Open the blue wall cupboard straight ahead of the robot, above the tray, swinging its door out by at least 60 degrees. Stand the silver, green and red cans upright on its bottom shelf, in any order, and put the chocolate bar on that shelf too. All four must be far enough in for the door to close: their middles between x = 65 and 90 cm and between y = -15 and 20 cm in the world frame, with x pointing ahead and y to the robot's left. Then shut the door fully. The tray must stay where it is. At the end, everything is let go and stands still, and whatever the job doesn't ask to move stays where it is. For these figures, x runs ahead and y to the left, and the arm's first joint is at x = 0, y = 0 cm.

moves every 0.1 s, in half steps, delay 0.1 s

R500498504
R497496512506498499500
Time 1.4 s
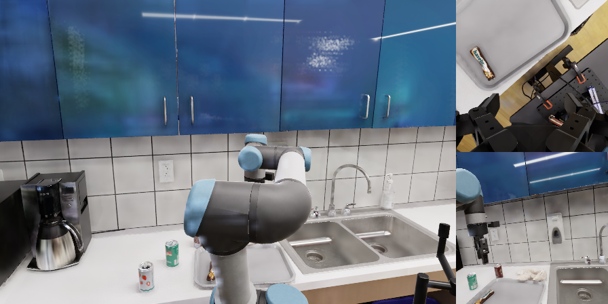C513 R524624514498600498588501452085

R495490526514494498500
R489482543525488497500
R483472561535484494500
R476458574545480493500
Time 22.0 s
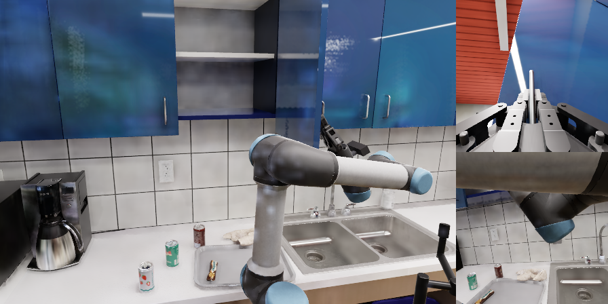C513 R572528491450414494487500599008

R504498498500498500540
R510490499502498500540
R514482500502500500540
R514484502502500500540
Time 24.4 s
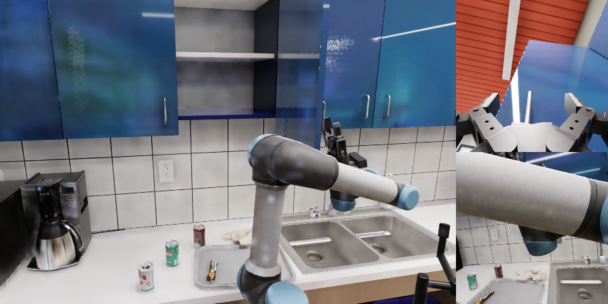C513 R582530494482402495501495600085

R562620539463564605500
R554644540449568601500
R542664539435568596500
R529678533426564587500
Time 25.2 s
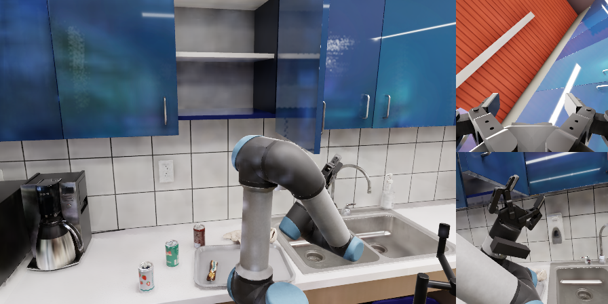C513 R595565503562425523536553577085

R484600498451522529500
R486562497468514517500
R489532495481508508500
R490512495492504503500
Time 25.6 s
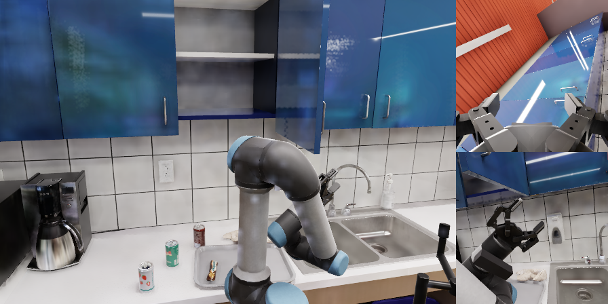C513 R594580503575441531534574558085

R492500495
R492496495
R492492497
R492492497
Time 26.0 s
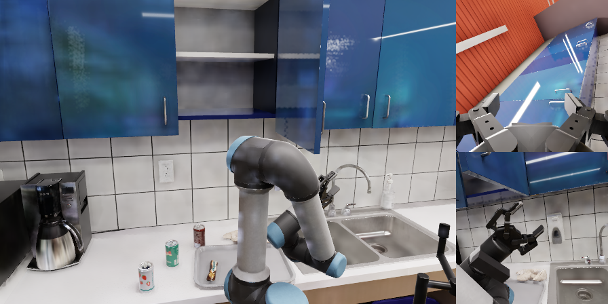C513 R594581503576443532533576555085

R494494497
R496496498
R500498500
hold
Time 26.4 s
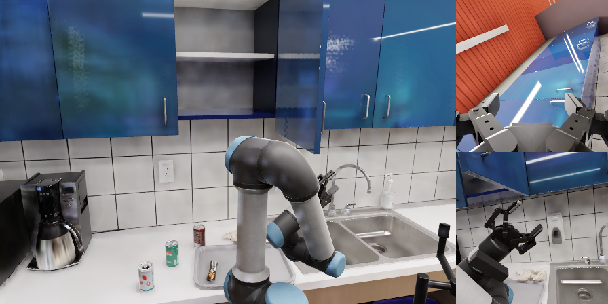C513 R593580503576443532534576556085

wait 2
R499502506498498500500
R493508523490496501500
R482518550480492502500
R465530583464488502500
R443546617450480501500
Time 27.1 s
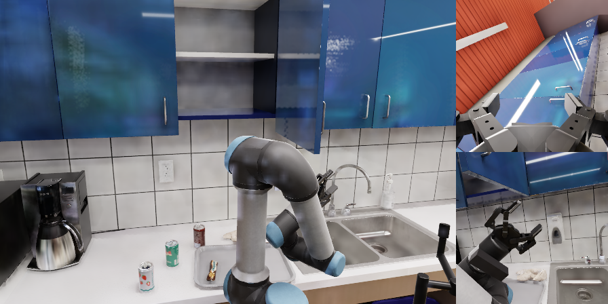C513 R592581505575443534533577554085

R416562648434474499500
R381580674420466493500
R343598690409458484500
R367582651427466486500
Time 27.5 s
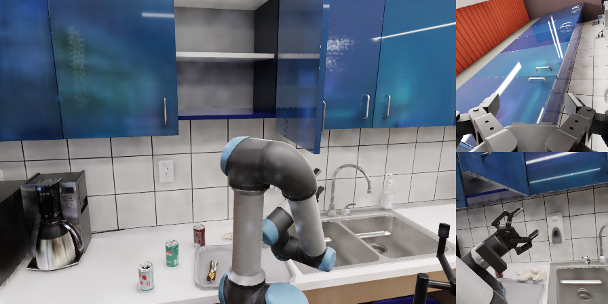C513 R583586521570454554530588537085

R333596653420458475500
R293610649415450465500
R327594616431458470500
R280612615424448460500
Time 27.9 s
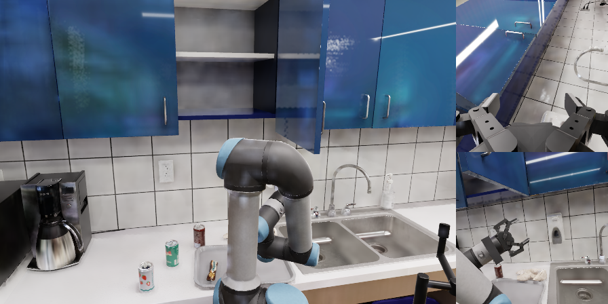C513 R563596539555470578534593512085

R330588580443460468500
R281610575434448455500
R228632559430436440500
R272612544441446449500
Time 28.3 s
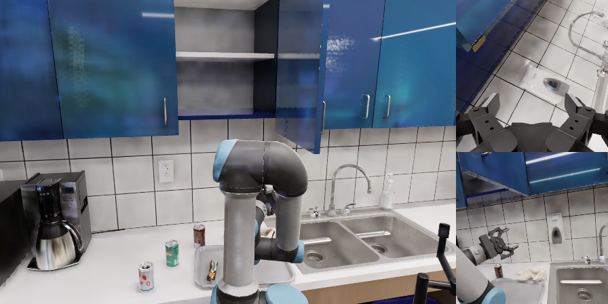C513 R540607550535486593547588496085

R226632521439434435500
R294602506455450451500
R251622481452436439500
R311596480465450452500
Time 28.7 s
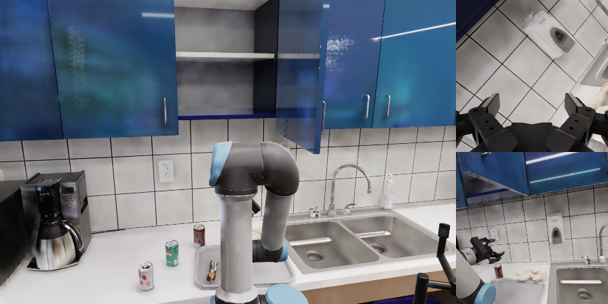C513 R510620554510504599568572491085

R266620449460434439500
R322596455471448453500
R281618422468434440500
R257634387469422430500
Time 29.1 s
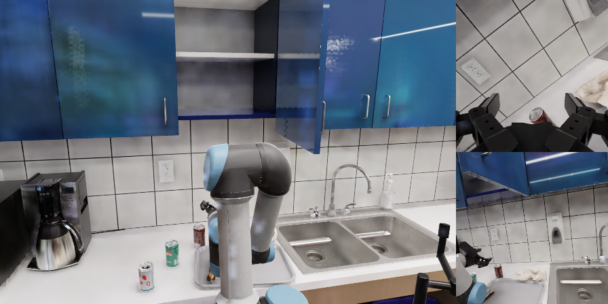C513 R485631550489518598584554500085

R300612400474434441500
R289624370477426435500
R348594399483444452500
R341604374486438446500
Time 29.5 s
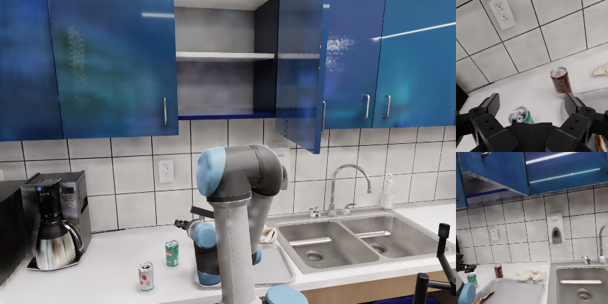C513 R459644538468534589592533521085

R341610354486432444500
R343614336488428440500
R357610334490428445500
R383596351493438451500
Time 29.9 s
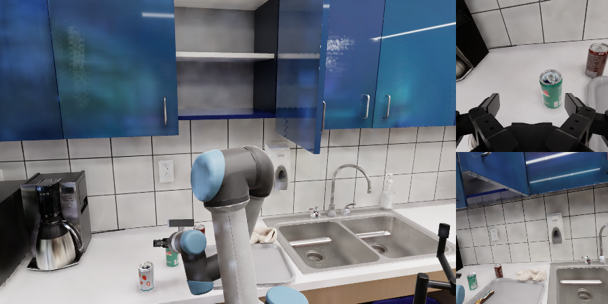C513 R440655522455546576589514544085

R416574384496452463500
R448554422497468475500
R471536453498482486500
R487526474497490492500
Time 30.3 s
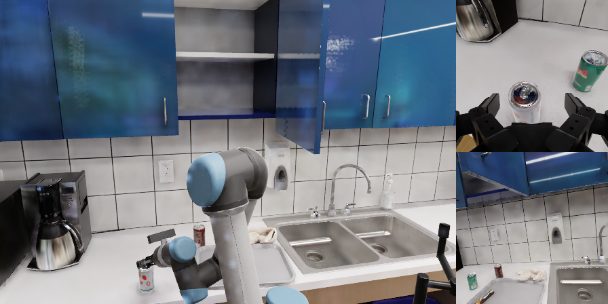C513 R429663507448555565579502562085

R493520487496496496500
R497516494
R498516496
R500514498
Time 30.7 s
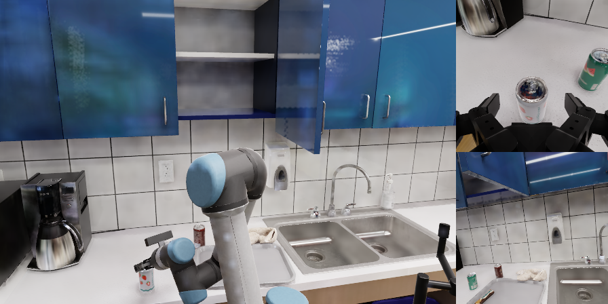C513 R428665505447556563577500564085

R500510498
R500506500
hold
hold
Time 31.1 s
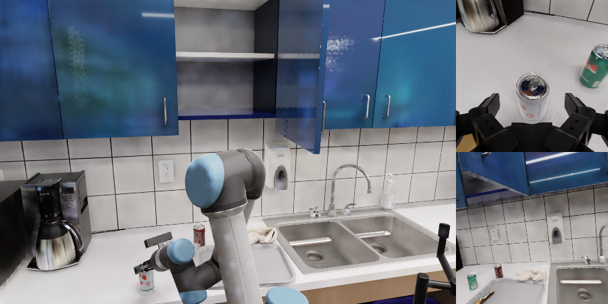C513 R428666505447558563577500564085

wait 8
R497508506
R493518509
R489528513
R486536517
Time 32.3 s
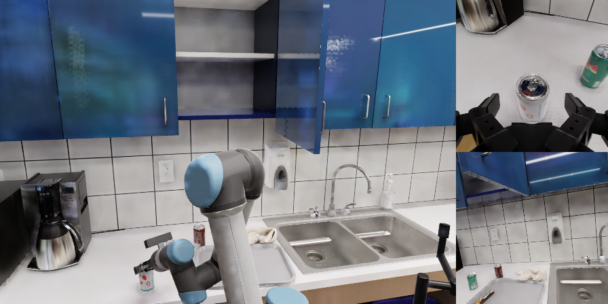C513 R427667505447557563577501564085

R486542517
R486544519
R486546519
R486548519
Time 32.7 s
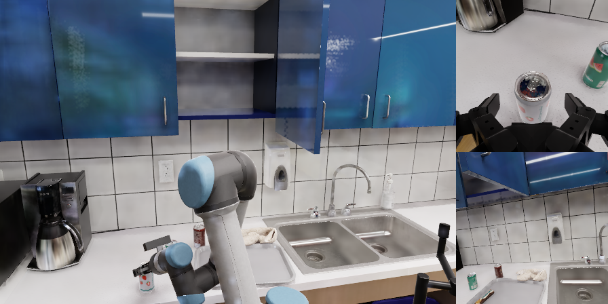C513 R426671507447557563577501564085

R486548519
R484548518
R486548519
R486546517
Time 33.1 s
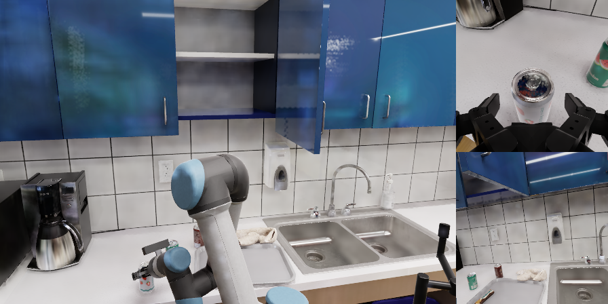C513 R424676509447557563577501564085

R488538515
R491534511
R493530511
R493526509
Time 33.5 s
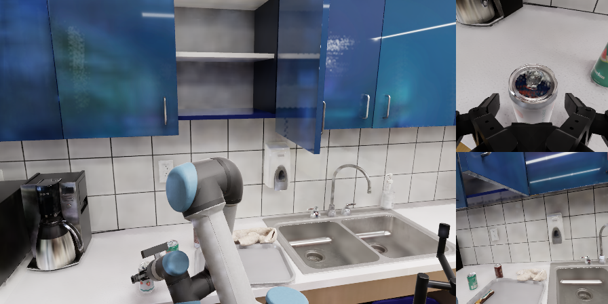C513 R422680511447557563577501564085

R495524508
R495518506500500498460
R498514504500500498460
R498512504500500498460
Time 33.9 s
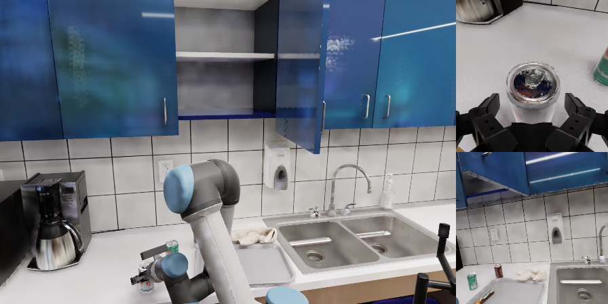C513 R421682512447557563577501564085

R498510504
R498508504500498498460
R498508502500498498460
R500506502498500498460
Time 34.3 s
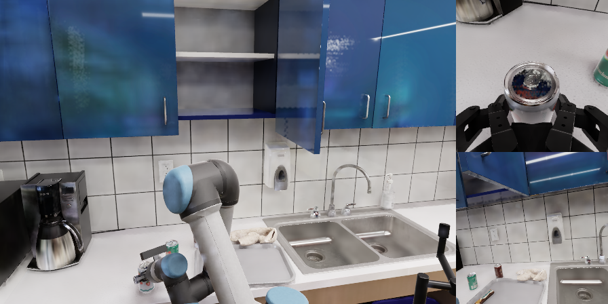C513 R421682513447557563577500564054

R500504500498500498460
R500500500498500500460
R502496500
R502484498
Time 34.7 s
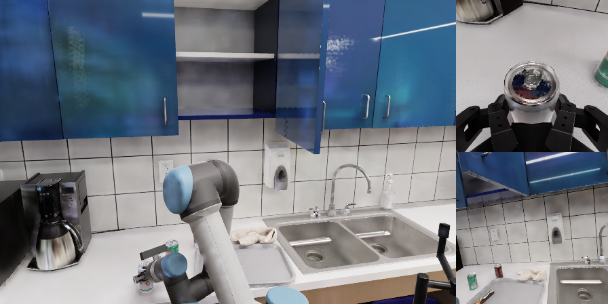C513 R420682513447557563577500564054

R502472498
R502460498
R502452498
R502458498
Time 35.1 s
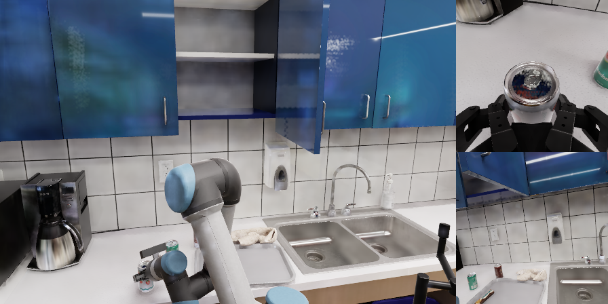C513 R421681513447558562577500564054

R502466498
R502476498
R502482498
R502486500
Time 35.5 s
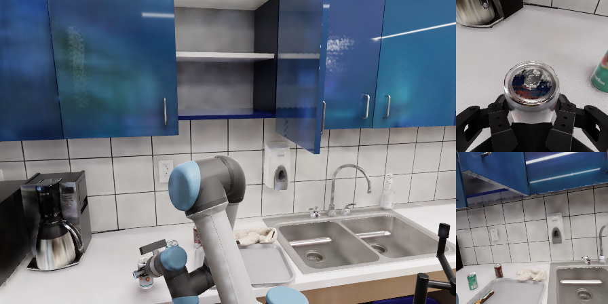C513 R421677513447558562577500564054

R502488500
R500490500
R500492500
R500496500
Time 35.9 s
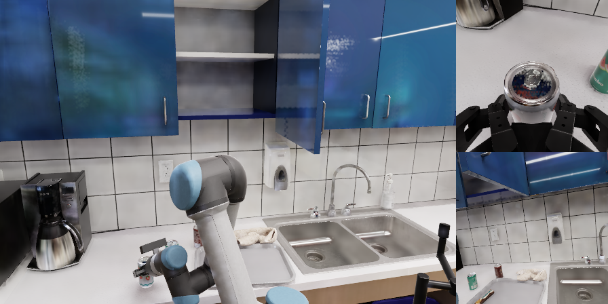C513 R421676513447558562577500564054

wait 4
R500500504
R498492514500502498490
R497482530500506498490
R495466550500510498490
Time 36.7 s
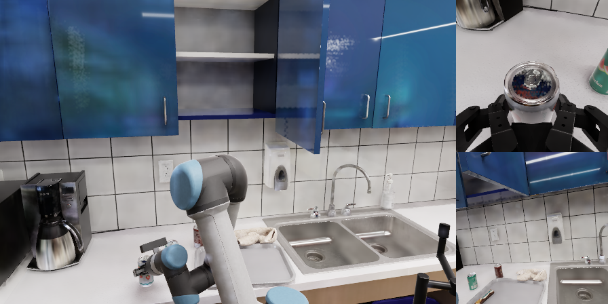C513 R421676513447557563577500564054

R494446572500514500490
R496426594500518500490
R500404613500522500490
R506382627500524500490
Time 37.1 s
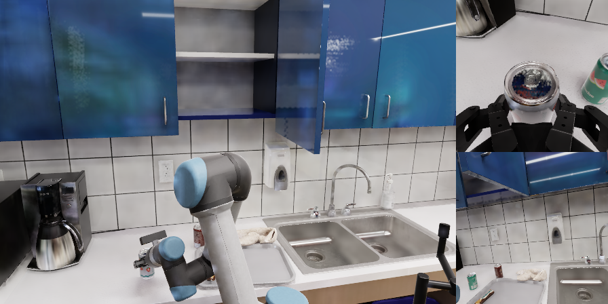C513 R420670520451558565580500560054

R515358636500528500490
R529334644500530500490
R543310645500534500490
R559288643500536500490
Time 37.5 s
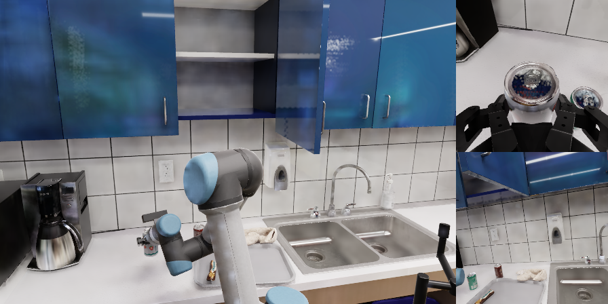C513 R422655536458558570586500551054

R551330606500528500490
R564314597500530500490
R579296589500530500490
R600264583500534500490
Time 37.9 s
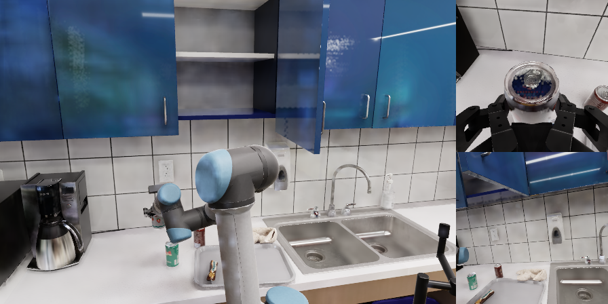C513 R428633551468558575592500540054

R586306562500528500490
R601288549500530500490
R619276533500532500490
R596320520500524500490
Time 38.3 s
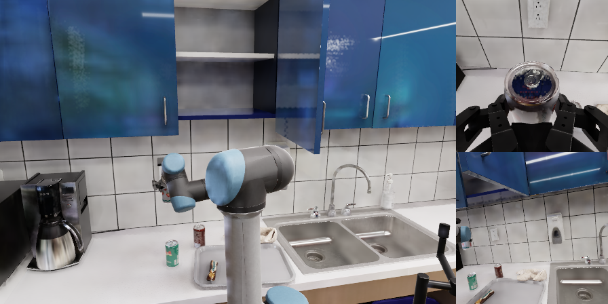C513 R439608560477559578596500528054

R616300507502528500490
R632286488502528500490
R608328486502524500490
R624312467502526500490
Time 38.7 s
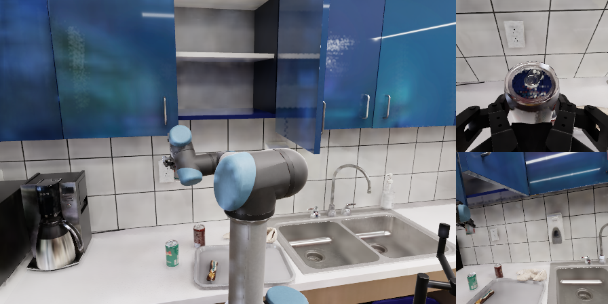C513 R452585561486559580599500517054

R634304448502528500490
R651292428502530498490
R622334437500524498490
R625336423500524498490
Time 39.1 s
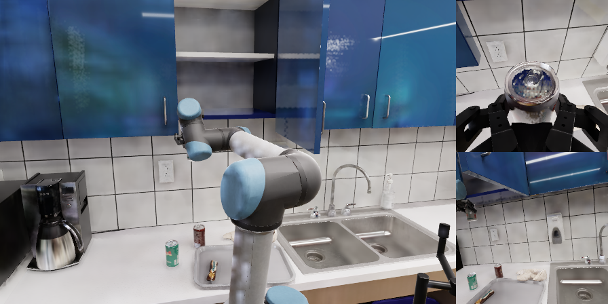C513 R467562556495558581600500506054

R624346411500524500490
R628346397502524500490
R627354389502524500490
R619368390502522500490
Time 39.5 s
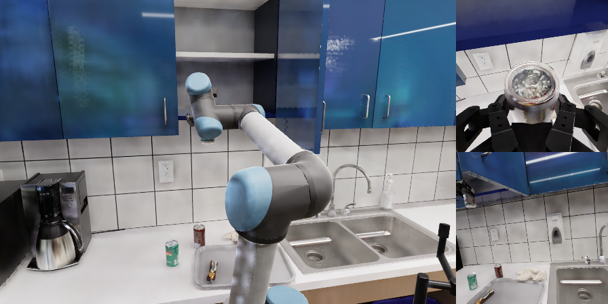C513 R482543547503558581600500496054

R602390398502520500490
R582412412502516500490
R559438434502512500490
R539460456500508500490
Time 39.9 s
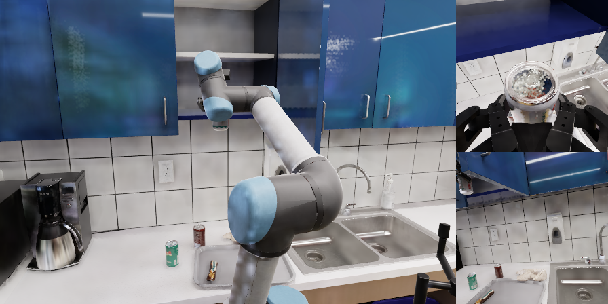C513 R495530534510558581599500488054

R523476474
R513486487
R507492493
R504494496
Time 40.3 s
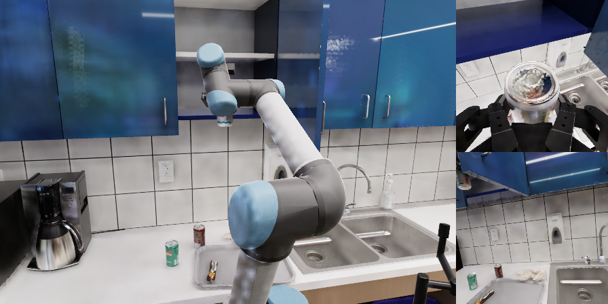C513 R498526530512558581599500485054

R502496498
hold
hold
hold
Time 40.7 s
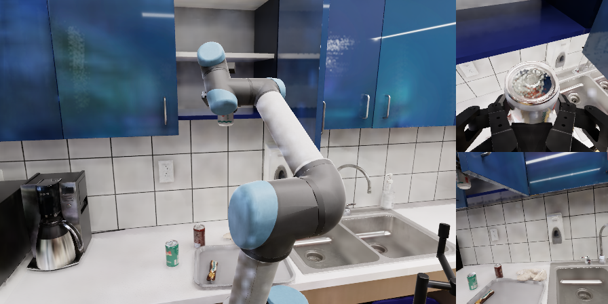C513 R499526530512558581599500485054

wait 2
R499496512
R503484543500504500490
R508470589500510500490
R518458647500518500490
R530452702498524500490
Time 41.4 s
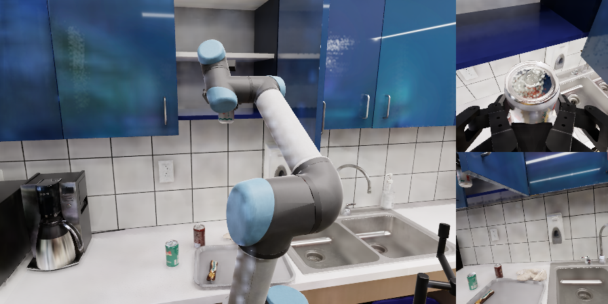C513 R499523533514557581599501483054

R548454749498530498490
R540470708498526498490
R556482725498528500490
R569498737498528500490
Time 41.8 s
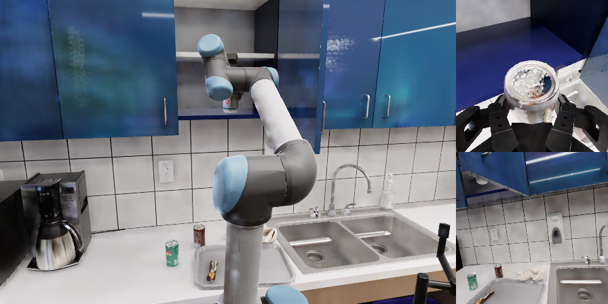C513 R504516557522557579596501473054

R584510748498530500490
R571516701496524500490
R574528689496522500490
R569534662496520500490
